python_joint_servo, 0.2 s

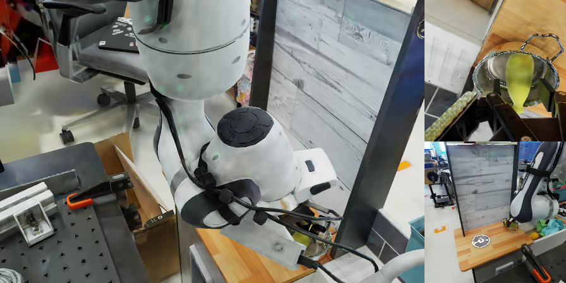R joints -7 63 8 -112 0 201 -35, 635 21 39, 45 8 -89, -47 87 -15, 44. Camera 282 -373 640, 31 73 -61, 92 -40 0
arm.servo_j([-0.129, 1.096, 0.138, -1.948, -0.006, 3.505, -0.616])
arm.gripper.move(0.044)

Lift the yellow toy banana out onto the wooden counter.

arm.servo_j([-0.136, 1.137, 0.143, -1.894, -0.014, 3.470, -0.618])
